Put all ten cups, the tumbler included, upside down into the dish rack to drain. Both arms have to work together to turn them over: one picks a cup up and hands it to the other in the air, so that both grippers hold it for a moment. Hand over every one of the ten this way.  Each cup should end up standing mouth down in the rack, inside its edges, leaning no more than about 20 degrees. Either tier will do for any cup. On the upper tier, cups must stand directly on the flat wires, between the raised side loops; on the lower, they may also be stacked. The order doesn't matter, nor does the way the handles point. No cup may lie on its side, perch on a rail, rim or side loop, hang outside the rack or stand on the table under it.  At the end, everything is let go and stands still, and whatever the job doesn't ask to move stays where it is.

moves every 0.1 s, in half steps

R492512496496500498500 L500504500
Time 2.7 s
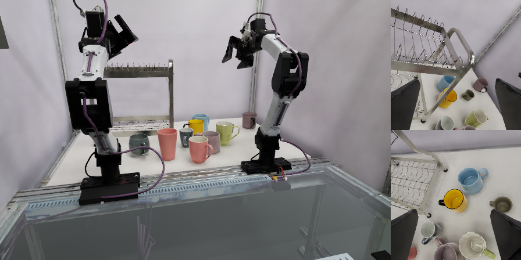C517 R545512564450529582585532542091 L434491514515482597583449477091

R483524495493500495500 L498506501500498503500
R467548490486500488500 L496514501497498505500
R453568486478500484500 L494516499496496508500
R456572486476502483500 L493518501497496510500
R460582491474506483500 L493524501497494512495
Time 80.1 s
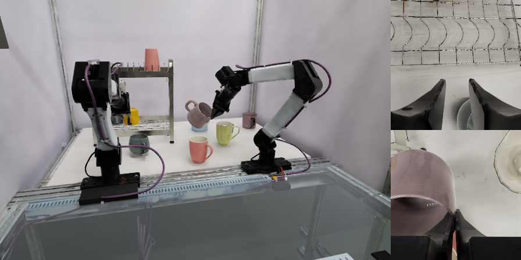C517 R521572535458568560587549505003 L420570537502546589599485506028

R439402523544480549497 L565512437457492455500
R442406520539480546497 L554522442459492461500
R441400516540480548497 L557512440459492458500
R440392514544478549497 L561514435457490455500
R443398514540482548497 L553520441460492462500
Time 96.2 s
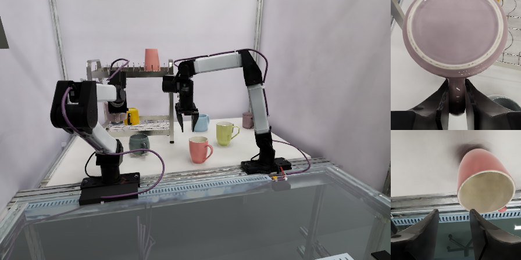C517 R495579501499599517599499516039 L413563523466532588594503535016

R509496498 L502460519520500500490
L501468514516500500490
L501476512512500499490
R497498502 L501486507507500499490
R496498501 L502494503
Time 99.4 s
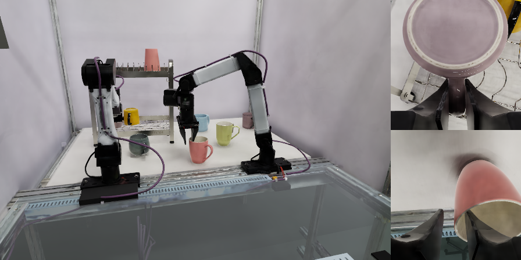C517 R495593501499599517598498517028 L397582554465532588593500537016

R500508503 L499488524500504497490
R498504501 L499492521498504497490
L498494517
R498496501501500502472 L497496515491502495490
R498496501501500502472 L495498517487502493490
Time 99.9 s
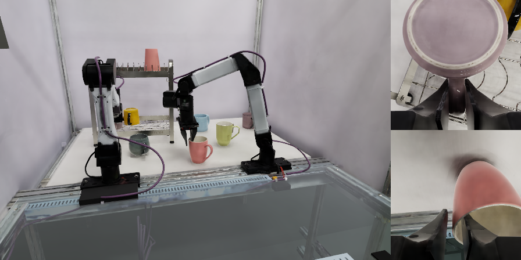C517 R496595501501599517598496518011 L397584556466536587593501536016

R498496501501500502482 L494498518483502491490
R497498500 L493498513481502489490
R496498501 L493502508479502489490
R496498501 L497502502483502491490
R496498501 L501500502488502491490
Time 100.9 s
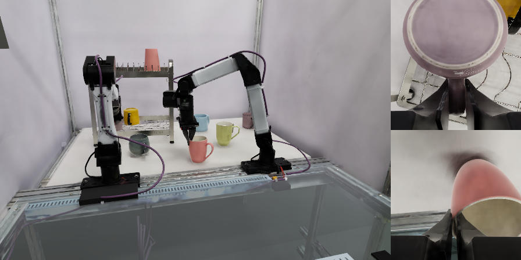C517 R496594501501599517598496518004 L396586557469549582594501535016

R497498500 L499488506
R497498500 L500492503
R497498500
hold
R497498500
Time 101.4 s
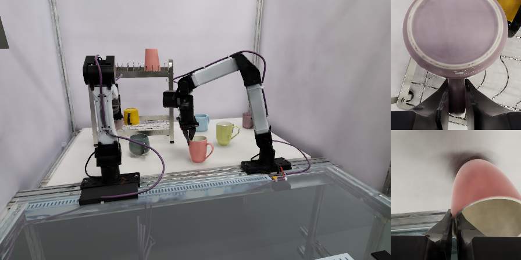C517 R496594501501599517598496518004 L396585558470549582594499535016

hold
hold
hold
hold
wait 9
R503486498501500502496 L501512494494500499517
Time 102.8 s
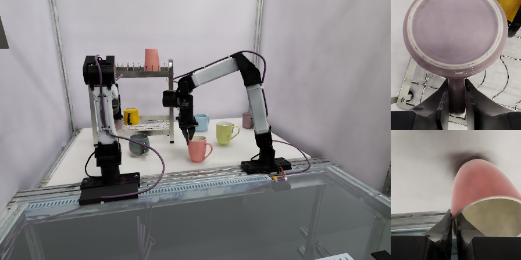C517 R495594501500598517598497518004 L396585558470549582594499535016

R502472499504500505496 L503530488489500499517
R503444500511496511496 L505540481485500497516
R501418502516494518496 L508562468475500494500
R501428504517494515496 L510570464472500494500
R501430512525494519496 L514566456475500494500
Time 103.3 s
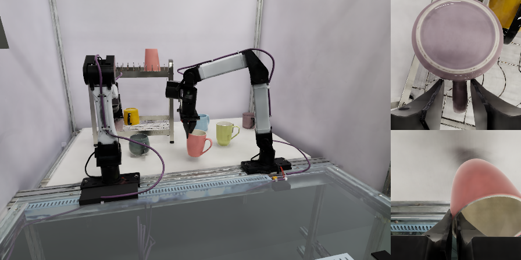C517 R494585500490597521598506520004 L395583559469546583594499535032

R498438517530494522496 L516562446476500496500
R498444520537492527496 L524558420479500496500
R496446524542490534496 L533554393480500498500
R491452527543490535496 L536552375481500495500
R483454531544492537496 L536544375483498495500
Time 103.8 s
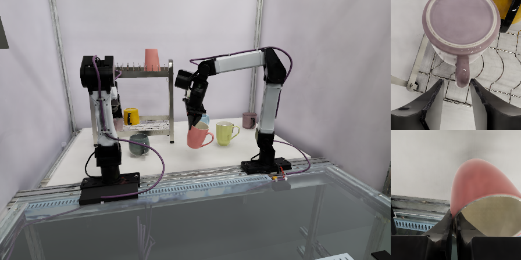C517 R497575500472589535594519527004 L398578550468541586594499535032

R476462531539492530496 L527552392479498493500
R472460532540492532496 L542560398472498484500
R470456533542492534496 L553566402464496477500
R472458529537494532496 L555580411459496474500
R472450529539494533496 L571580416456496466500
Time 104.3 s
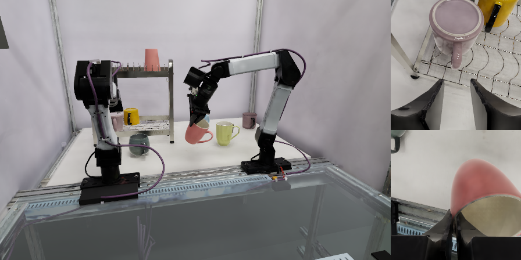C517 R497571501457577546589528536004 L403567539469535588593492536032

R468446530538496536496 L578580424452496461500
R469448529537496534496 L581574429448496460500
R469446529538496536496 L584554432452494459500
R468440530540496538496 L581546431452492459500
R468438527540498538496 L578552431451492460500
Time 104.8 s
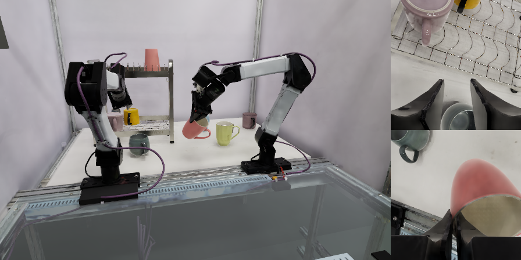C517 R497567503443563553582535546004 L418562535479546586590475536032

R468434527538498539496 L577550430450494463505
R468430527539498540496 L577548430450494463505
R468430527538498542496 L574544429451494467500
R470426526538498542496 L575538431453492466530
R469420525536498543496 L573536430453492469530
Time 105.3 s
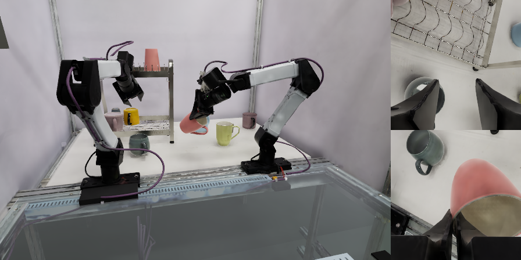C517 R497564504432545558573538557004 L433552530492554584582457536055

R469418522536500543496 L568540434451492470522
R472416522536500546496 L566540435451492473524
R474414518536498546496 L566542438451492473523
R476412519534498547496 L566540438452492474517
R478408517534498547496 L564536439452492474500
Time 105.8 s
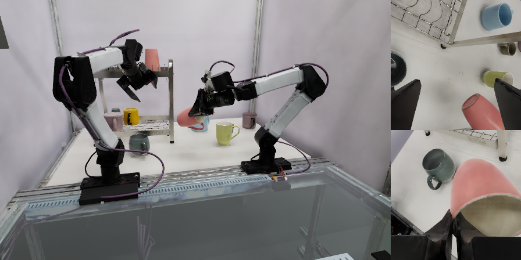C517 R496560506423524559564538567004 L448542526505559581571441539089

R478404517533498548496 L564534442452492474500
R480404516533498548496 L562534443453492476500
R482402516531496549496 L565536444454494477500
R484400512532494551496 L568534444454496477500
R486398511531492552496 L566534448456496479500
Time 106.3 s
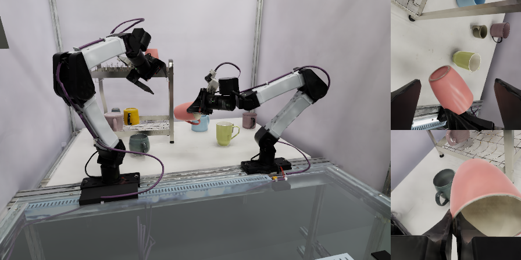C517 R494555507418504558555536576004 L463532521518560578556428542089

R489404509525496544496 L542550457457496491500
R491404507522494544496 L535554460457496493500
R491410505522494541496 L530560461458496498500
R491422505521494537496 L533554461460498498500
R492430503522494534496 L532556463462500500500
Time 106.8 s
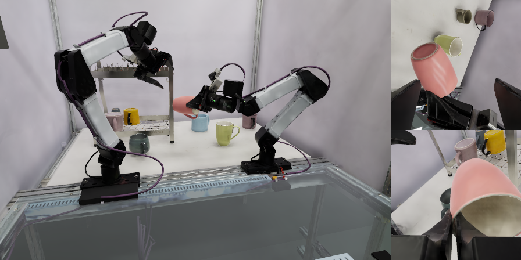C517 R494550508418488555549535580004 L471526518526560575544423546089

R493430501517494532496 L522560467464500503500
R494430499517494532496 L518566471465500507500
R494430499515494529496 L515570470465500510500
R496434501515496529496 L515570473466502512500
R497438500514496527496 L513570475467502513500
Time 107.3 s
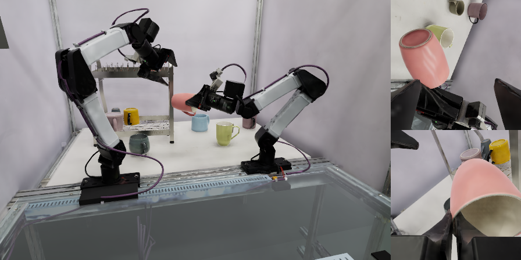C517 R493547509418481553545534583004 L476523517531560574538421548089

R497440500514496527496 L511570476467502513500
R497442500514496524496 L510570474467502513500
R498442501513496523496 L506574475468502515500
R500444500512496521496 L501578476468502517500
R499448498509496521496 L500582477469502519500
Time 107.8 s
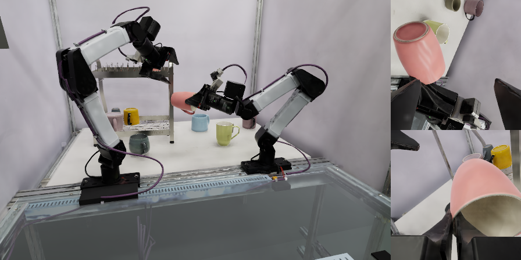C517 R493546509418477552543533584004 L477521516532559574535420549089

R500450497509498521496 L498582478470502521500
R500450497509498521496 L498582478470504521500
R502452499508498519496 L497582480470504521500
R503456500506498518496 L495578481472502519500
R504460499505498516496 L492568481475502517500
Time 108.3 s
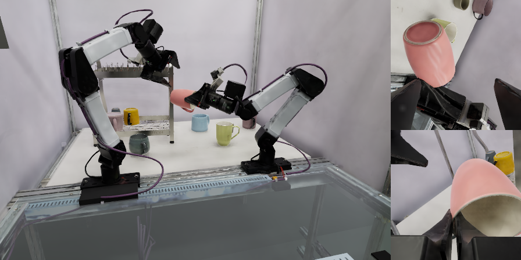C517 R493543509418473550541532585004 L478526516531565570538424553089

R504468499503500513496 L491552482481502515500
R502476499500500510496 L490532485487500510500
R500486500 L493516491494500505500
R499494498 L496506495
hold
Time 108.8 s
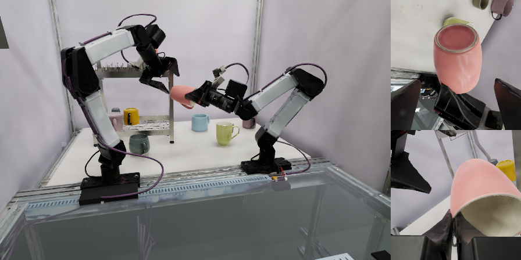C517 R493540509419468550540533586004 L477532513527572564543431559089

L498496501
L500494503
L500494503
L500494503
L500494503
L500494503
L501494502
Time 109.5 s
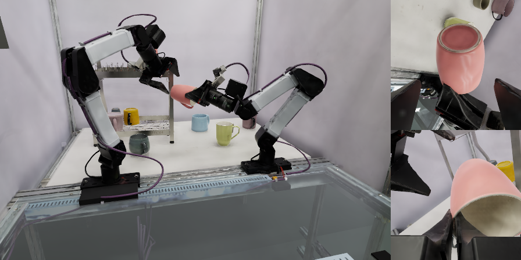C517 R493539509420467551540534585004 L477532513527572564543431559089

L501494502
L501494502
L500494503
L501496502
L501494502
L515496516505498493500
L526500530508494491500
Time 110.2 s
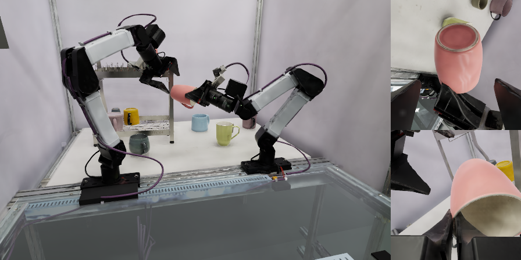C517 R493540509420468551541534585004 L478531514528570565541430558089

L535520544508494491500
L537536550505496493500
L531540547
L526538546
L520532538500498500500
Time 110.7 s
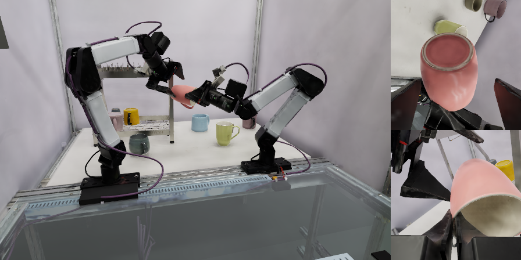C517 R493540509420468551541533585004 L483537520530568567538427557089

L513532533
L512530529
L507528522
L505524519497498502500
L502526516495498504500
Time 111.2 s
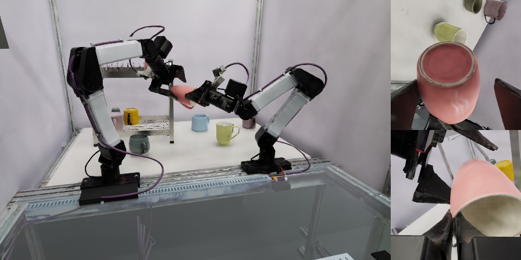C517 R493540509420468551541534585004 L484540523530568567538427557089

L501528514494498505500
L500528513494498505500
L497526510494498505500
L497524505494498505500
L497520505495498504500
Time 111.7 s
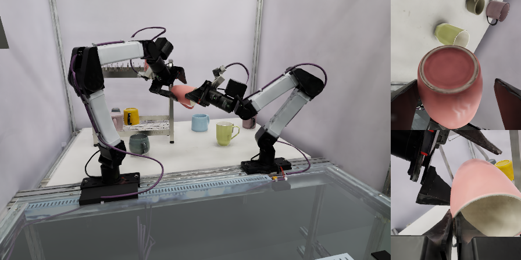C517 R493540509420468551541534585004 L485542523529569566539428558089

L497520505495498504500
L495518504495498504500
L496514501495498504500
L496512501495498504460
L496514501495500504460
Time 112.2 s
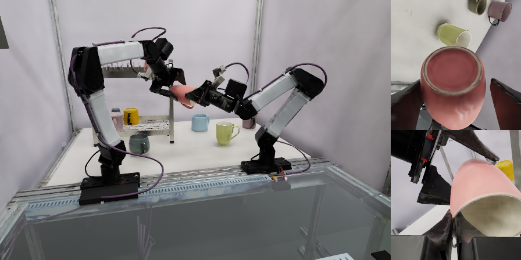C517 R493540509420468551541534585004 L484542523528570566539429559075

L495512504497500502460
L498508507498498501460
L498508507498498501460
L498508507498498501460
L499508506
L499508506
L499506506
L499506506
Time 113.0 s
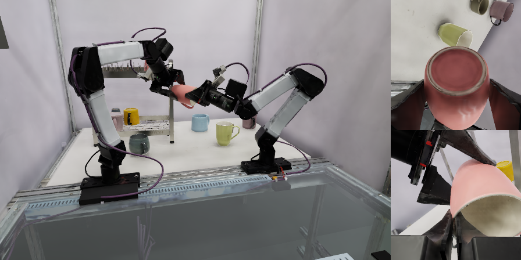C517 R493540509420468551541534585004 L484543523528571565539430559071

L499506506
L499506506
L498504504
L498502504
L498502504
L498502504
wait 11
R498520507499502493496 L504490499503502498490
R496542518498508484496 L510480497506506495490
